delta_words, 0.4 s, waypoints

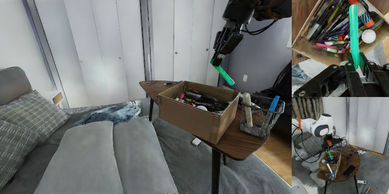R 216 102 451, -30 95 4, -13 0 -99, 16. Camera 332, -3 43 90, 100 6 0

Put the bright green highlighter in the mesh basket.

R right 67 up 47 near 70 tipnear 2 ccw 20 tipleft 20 close 16
